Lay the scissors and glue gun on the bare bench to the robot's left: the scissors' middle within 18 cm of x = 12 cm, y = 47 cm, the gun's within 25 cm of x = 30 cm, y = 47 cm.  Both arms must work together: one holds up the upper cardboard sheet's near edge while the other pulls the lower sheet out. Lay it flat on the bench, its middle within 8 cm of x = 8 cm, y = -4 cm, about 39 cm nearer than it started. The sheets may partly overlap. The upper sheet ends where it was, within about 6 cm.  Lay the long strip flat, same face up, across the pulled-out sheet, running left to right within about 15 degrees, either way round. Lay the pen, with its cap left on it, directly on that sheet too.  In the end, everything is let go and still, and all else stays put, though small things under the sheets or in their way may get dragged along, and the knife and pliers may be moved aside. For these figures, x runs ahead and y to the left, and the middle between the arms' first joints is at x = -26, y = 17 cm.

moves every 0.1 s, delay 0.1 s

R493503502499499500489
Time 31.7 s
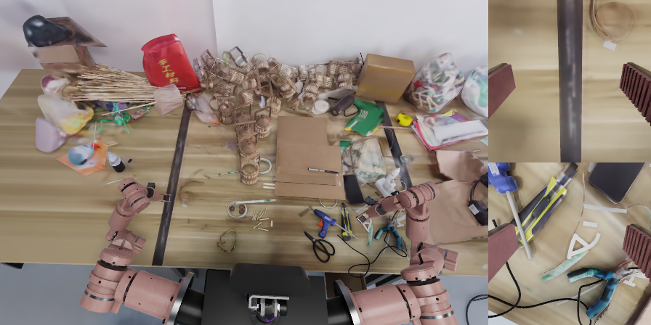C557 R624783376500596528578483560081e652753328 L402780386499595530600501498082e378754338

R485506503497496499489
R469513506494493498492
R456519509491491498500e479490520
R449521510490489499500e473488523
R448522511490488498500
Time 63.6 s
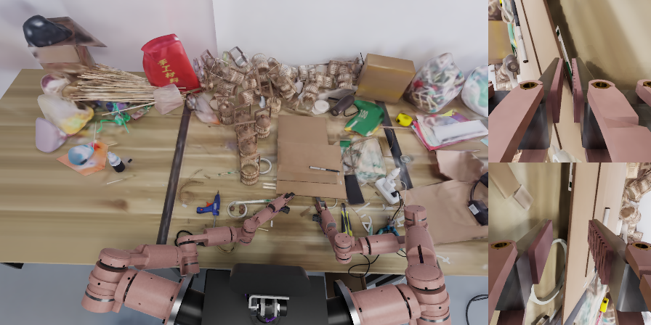C557 R581806399492548588496412547031e647742336 L554810409561547564469588465008e444756330

L499493500501500498494
L499486501501500495494
L500480502501500493494
L499475504501499491494
L499474505501499491495
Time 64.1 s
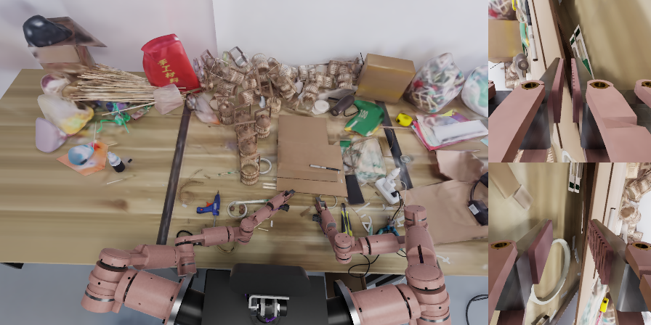C557 R581806399492548588496412547031e647742336 L554801410565539565478592467006e441758330

L498475505502499491495
L499475506502498490496
L499476508501498491496
L499480507501499493497e494498507
L499483506501499494497e494497508
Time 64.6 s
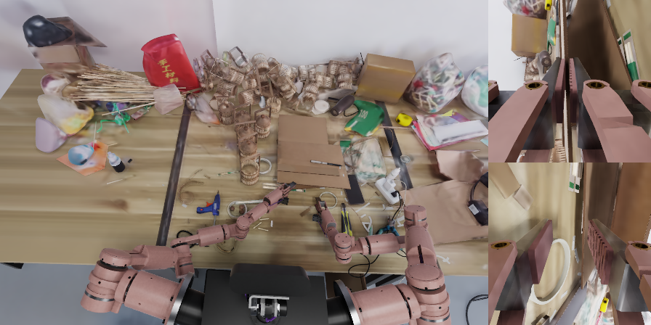C557 R581806399492548588496412547031e647742336 L554788414569527567496594467004e437760330

L499491503
hold
hold
hold
hold
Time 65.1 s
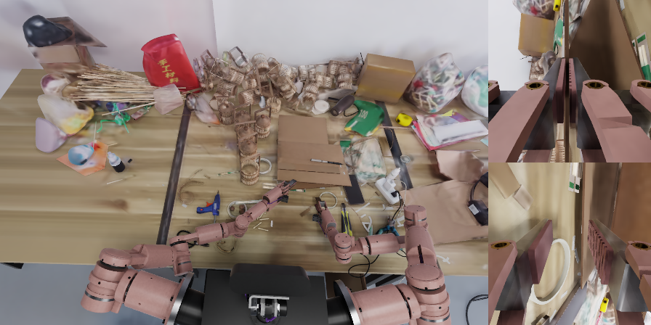C557 R581806399492548588496412547031e647742337 L554786414569525568498595468003e436760331

R499501509500500500494
R498502518500500500494
R498503527
R498504534501501500500
R498503527
R498503517
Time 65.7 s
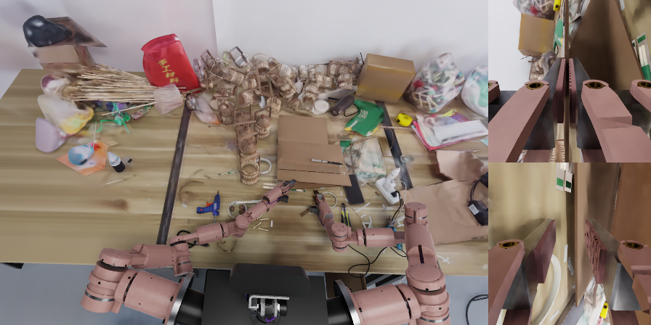C557 R581808412493547588497412547025e645740339 L554786414569525568498595468003e436760331

R499504512
R500503510
R499503510
R499503510
R499502508
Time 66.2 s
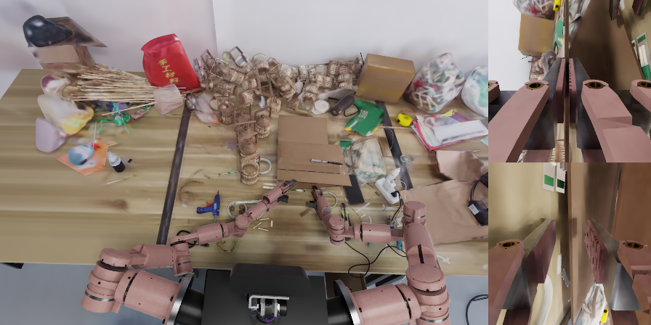C557 R580810418493547588497412547025e644740340 L554786414569525568498595468003e436760331

R499500507
R499500507
R500500507e499503498
R500500507e499504498
R500501506
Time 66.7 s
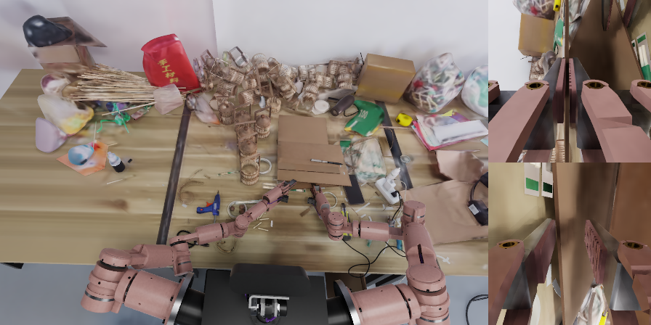C557 R579810422492547588497412547025e643740340 L554786414569525568498595468003e436760331

R499501506
R499501505
R500500503501500500475
R500500502501500500475
R500500501500500500487
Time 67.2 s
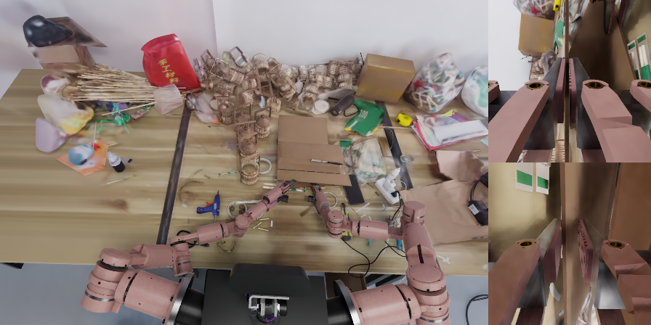C557 R580810425493546588496411546009e642741340 L554786414569525568498595468003e436760331

R500500500500500500492
R500500500500500500492
R500500500500500500492
hold
R501498491502500500492
R502496483505500500492
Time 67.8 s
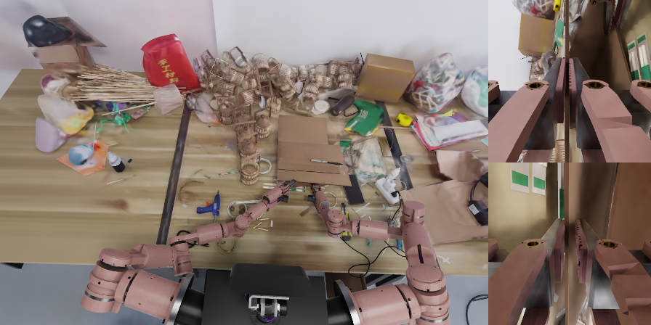C557 R580809424493545589496411545009e643742338 L554786414569525568498595468003e436760331

R502495475507500501493
R503495469509500501493
R503492462513499501494
R504490456515499502494
R504491450515500502500
